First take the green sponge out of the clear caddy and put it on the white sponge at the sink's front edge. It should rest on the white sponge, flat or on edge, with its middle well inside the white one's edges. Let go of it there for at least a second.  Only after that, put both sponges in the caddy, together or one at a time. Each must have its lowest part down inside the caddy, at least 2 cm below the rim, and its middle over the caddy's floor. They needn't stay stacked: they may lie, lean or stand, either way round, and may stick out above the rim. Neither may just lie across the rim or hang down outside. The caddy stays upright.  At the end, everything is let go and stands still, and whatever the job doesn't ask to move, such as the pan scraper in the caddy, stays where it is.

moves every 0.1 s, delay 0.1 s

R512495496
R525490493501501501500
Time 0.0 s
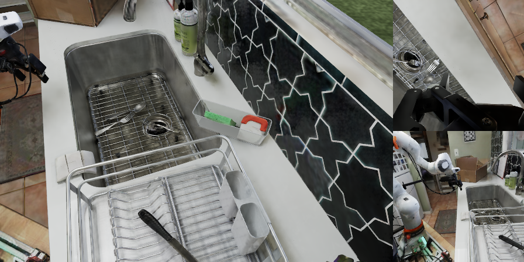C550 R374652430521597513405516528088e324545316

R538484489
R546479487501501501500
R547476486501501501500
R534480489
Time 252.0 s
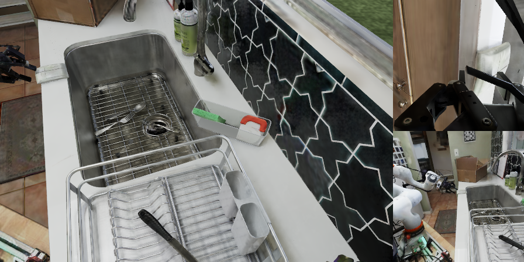C550 R356665456571565526561424524048e264582341

R512508502507500482500e459576497
R518506501508501480500e460584498
R519499501506500482500
R517496501505500486500
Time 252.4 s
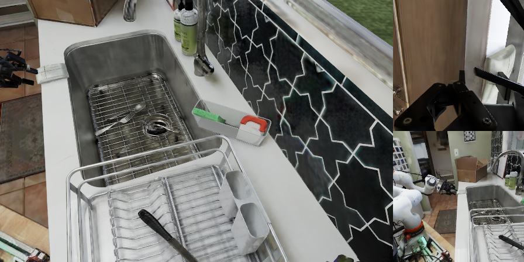C550 R356669457577557529553418521048e257593341

R513497501504500491500
R507497501503500496500e490532497
R504500501503500498500e492529497
R502502501
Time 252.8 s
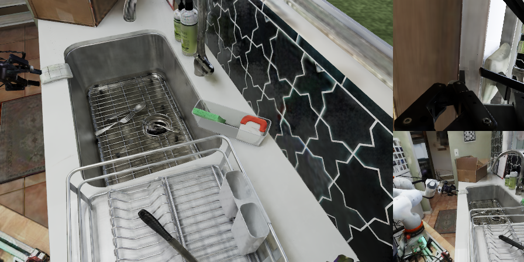C550 R360670457582550530546413519048e253605341

R500504501
R499506501
R499503501e495522497
R499501502e496518497
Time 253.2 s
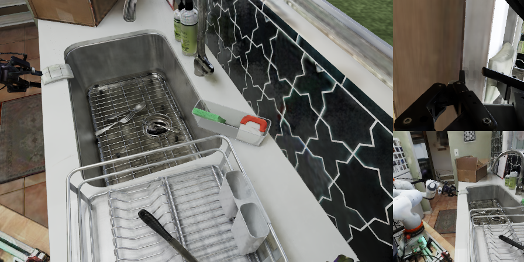C550 R360671457582548530545412518048e252611341

R498501501
R498501500
R497501499
R497501499
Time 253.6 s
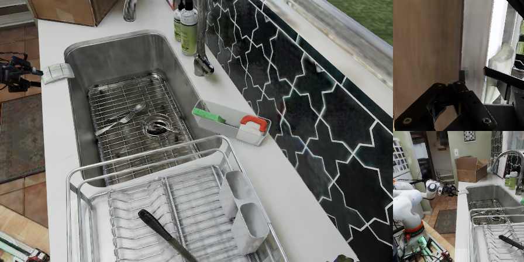C550 R361671458582547531544412518048e251614341

R496501499
R496501499
R497501499
R497501499
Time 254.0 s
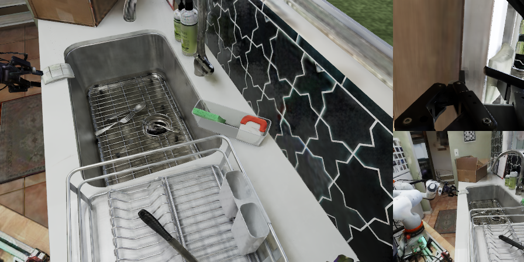C550 R361671458583547531544412518048e251615341

R497501499
R498501499
hold
hold
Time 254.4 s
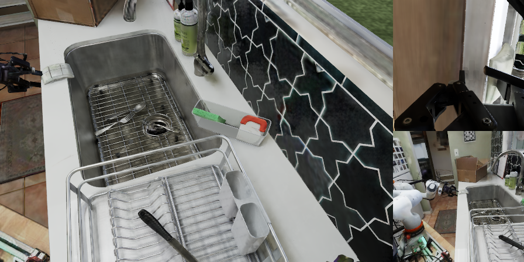C550 R360671458583547531544412518048e251615340

hold
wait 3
R499493498499501503500
R497486498498501506500
R499483499495501512518
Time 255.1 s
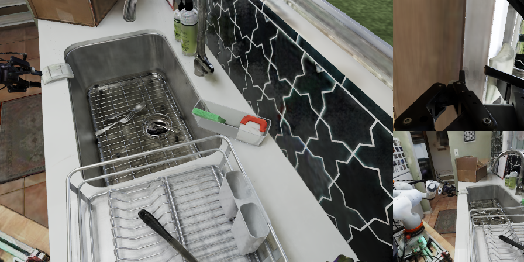C550 R360671457583547530544412518048e251614340

R501481500493500518518e516445509
R507487502492499523530e525430520
R512493505492499526521
R518501509493499523517
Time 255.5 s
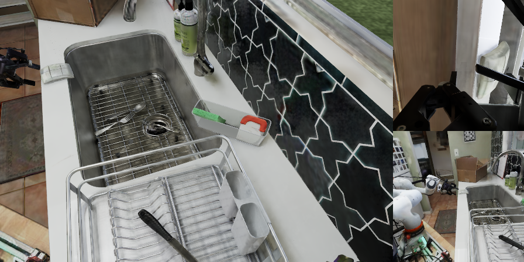C550 R359667457577559527554419522073e253606341

R521506511494500520508
R517506510497500515505
R512506508498499510500
R507508506499499507500
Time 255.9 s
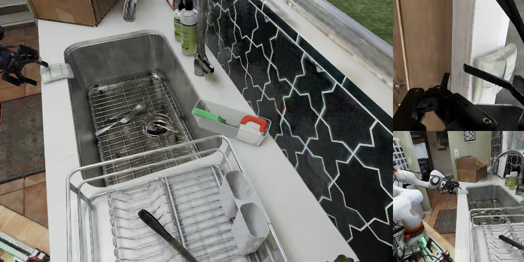C550 R364668458566572522567431526086e260593349

R504509504500499504500
R504510504
R505507504
R507506505
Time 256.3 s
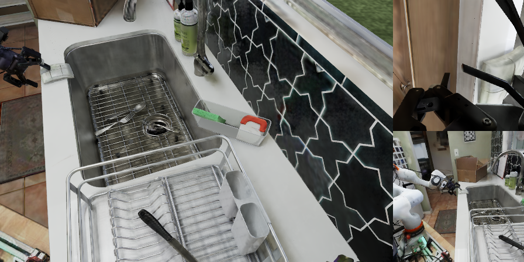C550 R364671458563575521570434528086e262590351

R508505506
R509504506
R510501506
R509499506
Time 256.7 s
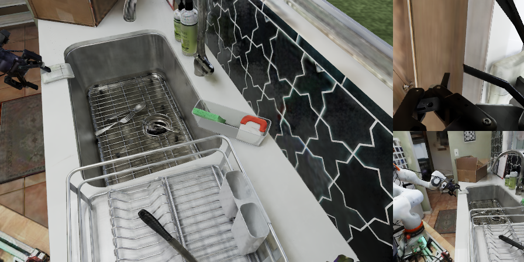C550 R363674458562575520570434528086e262590352

R509498506
R508498506
R508498506
R507498505
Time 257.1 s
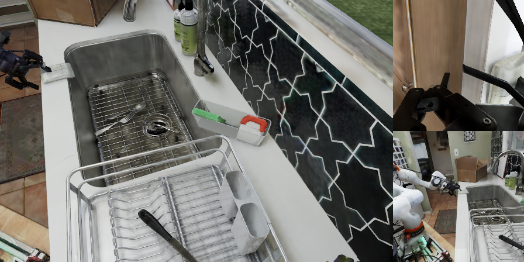C550 R364674459563575521570434528086e263590352

R505499503
R502499501
R499500500
R498500500
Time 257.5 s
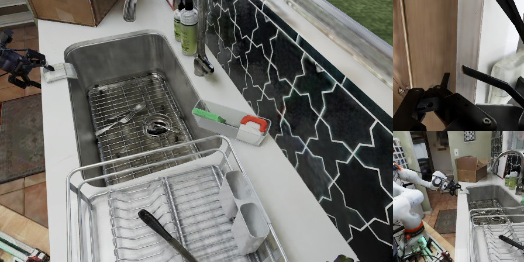C550 R366673460563575522570434526086e264589354

hold
hold
hold
hold
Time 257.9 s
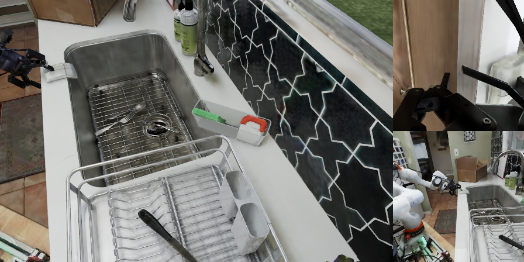C550 R365674460562575523571434527086e264588354

R500501499
R499504498
R498505498
R497505497
R496504496
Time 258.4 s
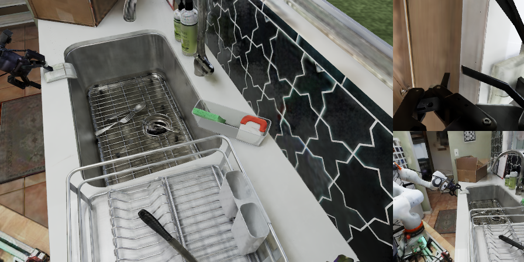C550 R365674460562575523570434528086e264588354

R494503495
R491503493
R489503492
R488503491
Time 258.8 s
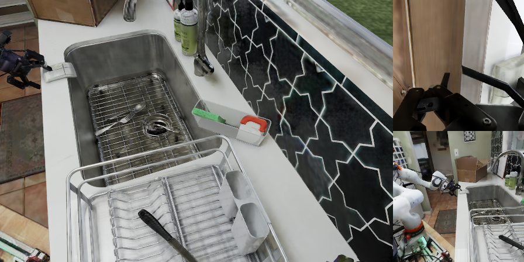C550 R364674460562575523570434528086e264588353

R488503489
R491503488
R494503488
R497503488500503499500
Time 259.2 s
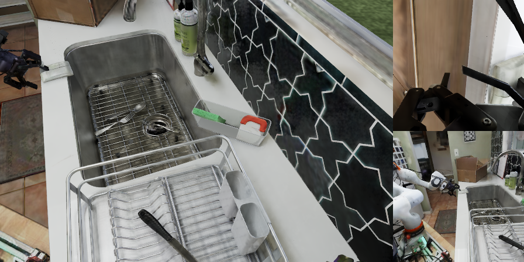C550 R361674461561575524569434529086e263588352

R498503489500503499500
R499503489500503499500
R499503489500503499500
R500503490500503499500
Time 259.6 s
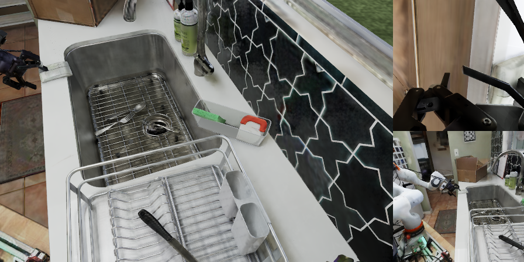C550 R360675460561575525569434529086e263588351

R500503490499503499500
R500503491499503499500
R500503491499503499500
R500503491499503499500
R501503491
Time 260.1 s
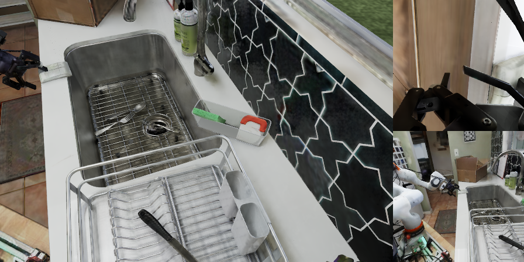C550 R360675460561575525570434528086e263588351

R501503491
R501503492
R501502492
R500503491500502497500
R498503490500502496500
R497503489502502493500
R496504489503502491500
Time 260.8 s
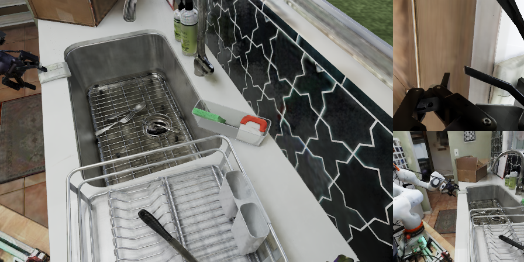C550 R360675459562574525569433528086e262590350

R496504490503502489500
R497504492504502487500
R499505494504502487500
R501505495504501487500
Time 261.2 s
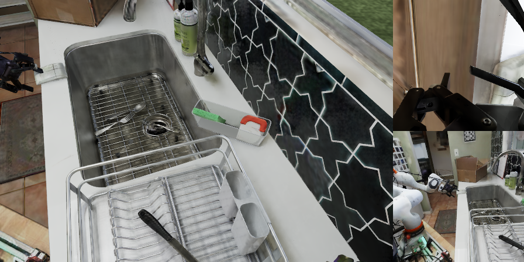C550 R358675458567569526564428525086e258596346

R501505495504501488500
R501505495503501489500e483547486
R500504495502501492500e487538489
R500504496502501495500
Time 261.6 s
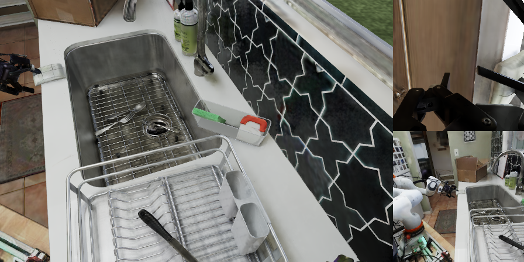C550 R357675457574561528557421523086e254604343

R501504496502502497500
R501504497
R502504497
R501503498
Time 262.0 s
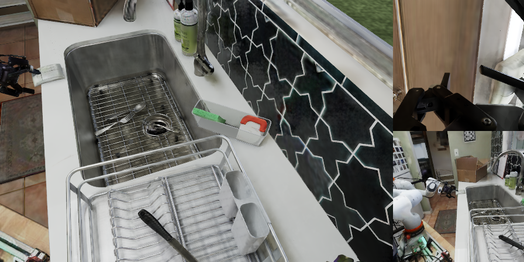C550 R357675457576558529554419522086e252609341

R501503498
R500503499
R500502500
R499502500
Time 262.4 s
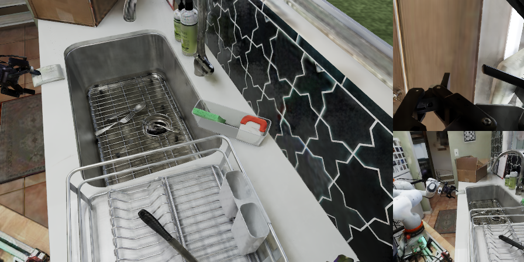C550 R358676456577557529553418521086e251612341

R499502500
R499502501
R498502501
R499500501499500501494
R499498501499500501494
R499496501499500501487
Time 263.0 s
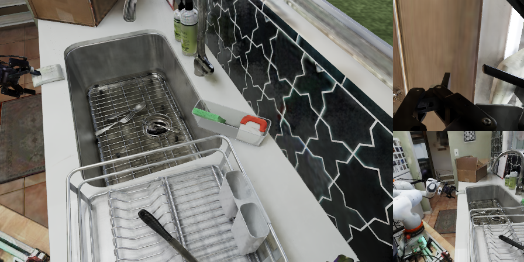C550 R358675456577557528553418520082e251612341

R499496501499500500492
R499494501499500500485e499504497
R498496500499499500492e498506496
R498494500499499500485
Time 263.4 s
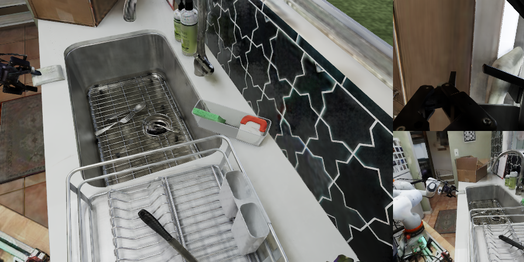C550 R359673457578556529553417519067e251613340

R498496500497499500493
R499494500497499499485
R499494500497499500489
R499494501498498500485
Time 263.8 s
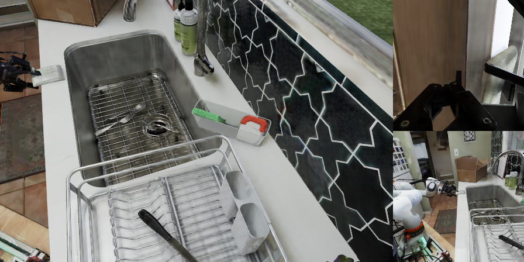C550 R359671457578555529552417518052e250615340

R499496500497498500492
R499495501497498500487
R498497500497498500494
R498497500497498500495
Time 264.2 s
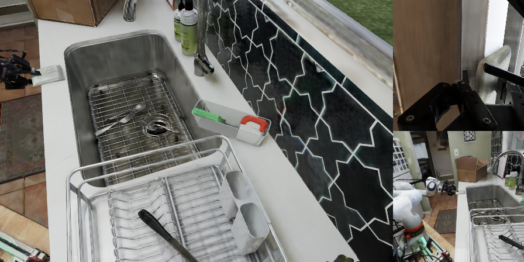C550 R360670457579554529551416517037e250615339

R497500500497498501500
R497500500497498501500
R497500500497498501500
R497500500497498501500
R497500500497498501500
R497500500497498501500
R497500500497498501500
R497500500497498501500
R497500500497498501500
R497500500497498501500
R497500500497498501500
R497499500497498501500
R497498500497498501500
R498495500497498501495
R498493500497498501495
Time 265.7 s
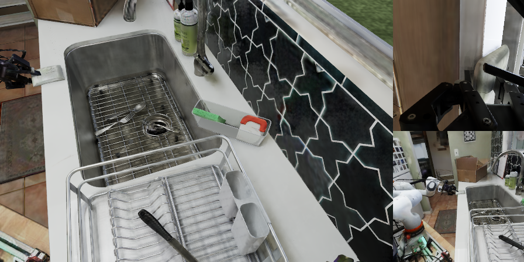C550 R360669457579554529551416517034e250615339

R499491501497498501490
R499491501496498501494
R499490501497498501491
R499490502497498501495
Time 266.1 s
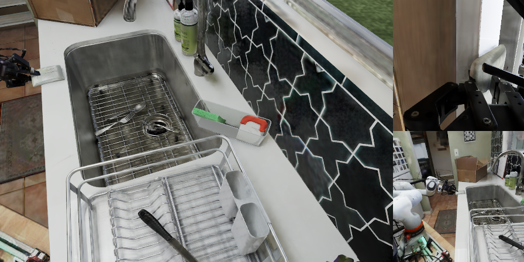C550 R360668457579554528551416517024e250615339

R500490502497497500500
R500490502497497500500
R500490503498497500490
R500490503498498500490
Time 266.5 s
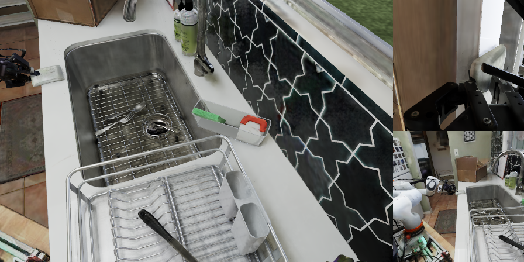C550 R360668457579554528552416518024e250615339

R500490503498498500490
R500490503498498500490
R500491503
R499493503
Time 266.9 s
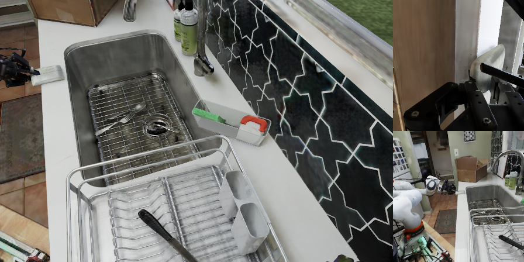C550 R360667457579554528551416519024e250615339

R499496502
R498498501
hold
hold
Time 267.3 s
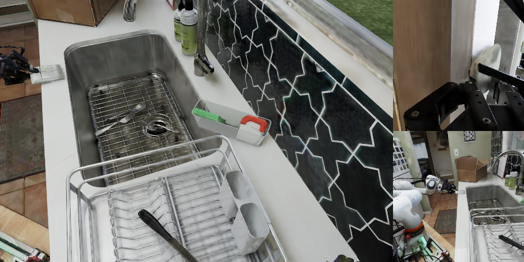C550 R360665457579555528551416520024e251614339

hold
hold
hold
hold
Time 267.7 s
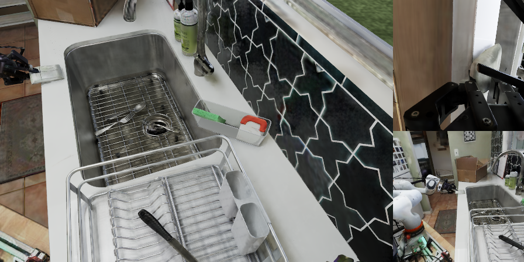C550 R360666457578555528552417520023e251613339

R502498501500500500514
R502497501500500500505
R502496501501500498505
R502496501502500496500
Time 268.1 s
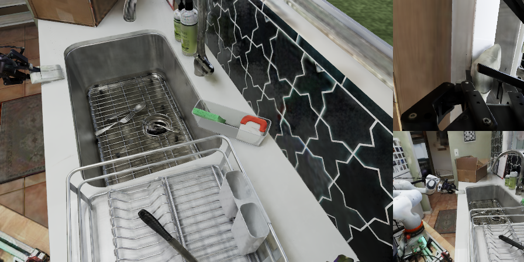C550 R360665457578555528551417520030e251613339

R501496501502500494500
R501495500503500493500
R502495500504500493500
R504495500504501494500
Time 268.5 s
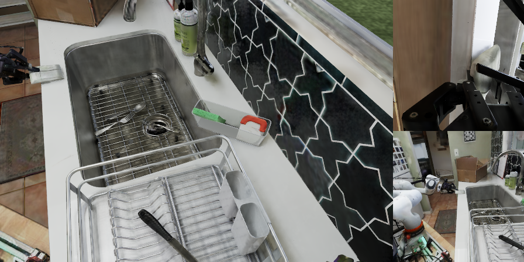C550 R359665457579555529550416521028e251613339

R505496499504501494500
R506497499503501495500
R506497499503501495500
R505498499503501495500
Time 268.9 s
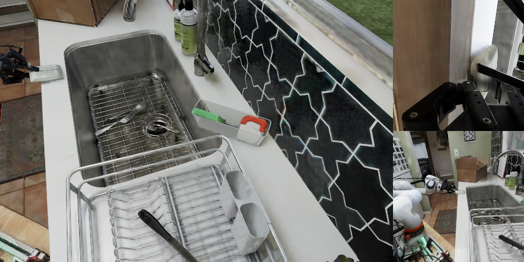C550 R359664458579553529549415521028e250614338

R505498499503501496500
R504498499502500496500
R503498499
hold
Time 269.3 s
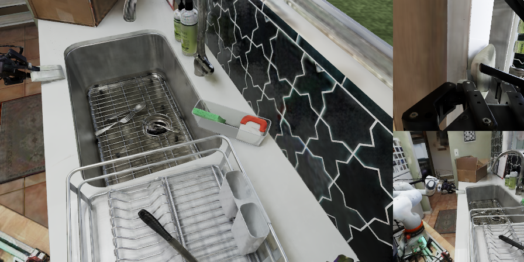C550 R360664457582550530546413519028e250617338

hold
hold
R498501500
R499501500
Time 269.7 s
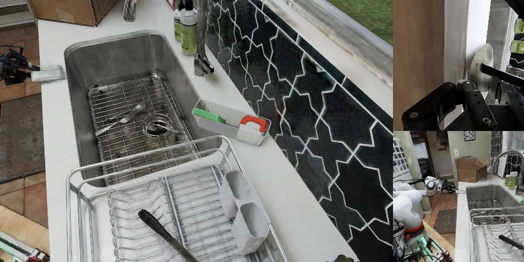C550 R360663457582548530544412518028e250619337

hold
hold
hold
hold
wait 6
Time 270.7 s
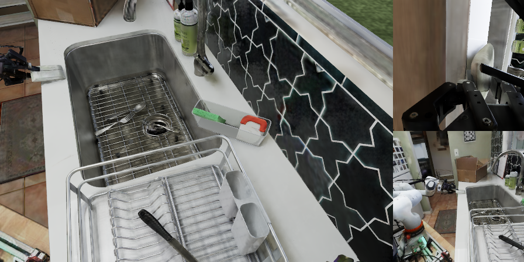C550 R360664457582549530545413518028e250618337

hold
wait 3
R500499501502500495500
R500498501504500491500
R501498501505500487500
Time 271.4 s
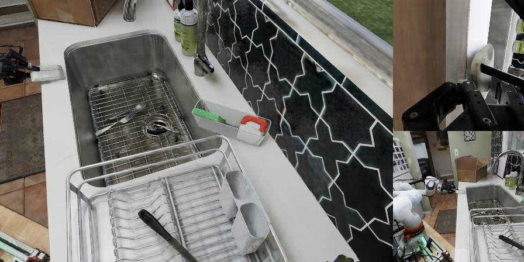C550 R360664457582549531546413518028e250618337

R502497500506501484500
R504497499506501485500
R505495499505501487500
R504495499504501490496
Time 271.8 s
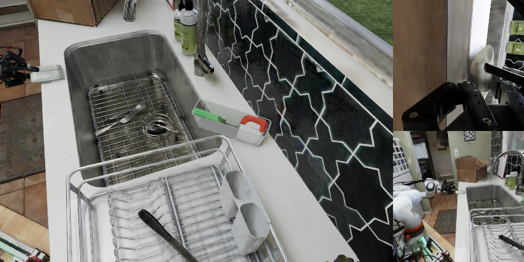C550 R359664458585543532539410516028e249624336

R503496499503501493500
R502497499503501494500
R502498499503501495500
R502499499503501496500
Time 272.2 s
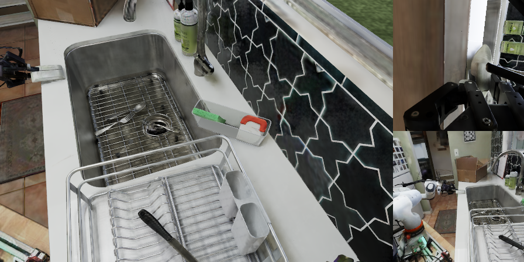C550 R360664458586539533536408516024e249628335

R502499499503501496500
R502499499502501496500
R502498499502501496500
R501498499501501496500
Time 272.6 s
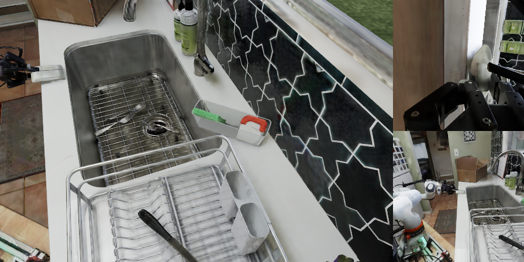C550 R360664458586538533535408514024e249629335

R501498499501501497500
hold
hold
hold
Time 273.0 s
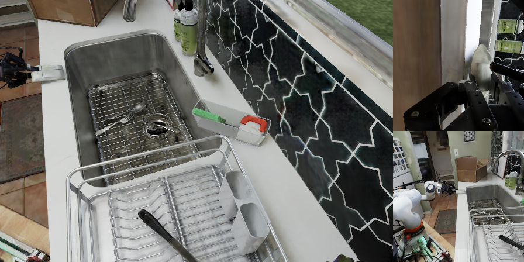C550 R360663458588534533532406512024e249633334

R499501498
R499502498
R499501499
hold
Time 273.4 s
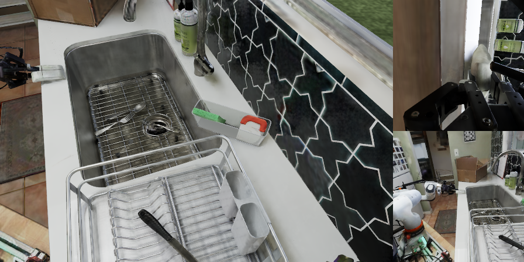C550 R360663457588534533531406512024e249633334

hold
hold
hold
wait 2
R499502501
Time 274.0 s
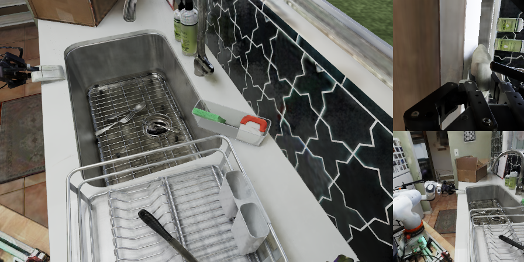C550 R360663457588534533532406512024e249633334

R499502501
hold
hold
hold
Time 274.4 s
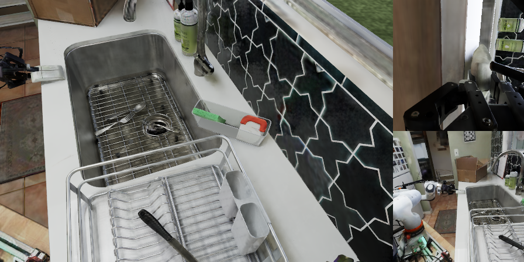C550 R360663457588535532533406512024e249632334

hold
hold
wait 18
R500499500500500500495
R500500500500500500495
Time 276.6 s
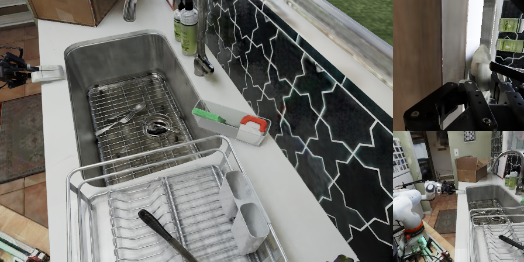C550 R360663457588535532533406513023e249632334

hold
hold
hold
hold
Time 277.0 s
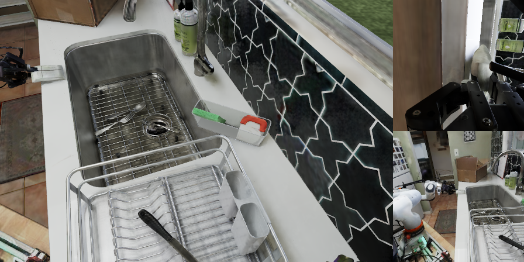C550 R360663457588535532533406513019e249632334

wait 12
R500500499500500500495
R500500499500500500495
hold
hold
hold
